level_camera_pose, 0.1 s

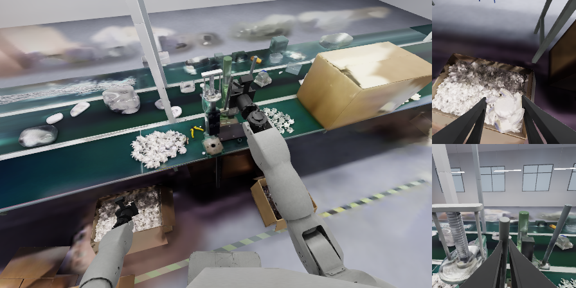R 70 417 581, -33 -7 94, 94 1 34, 10. L -523 1019 250, -34 67 66, 89 0 45, 49. Base. Camera 895, 0 83 57, 100 0 0
R518604395467493594594501534010 L369755313466567566589500545049 B500500500

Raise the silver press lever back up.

L368756312466567566589500546043
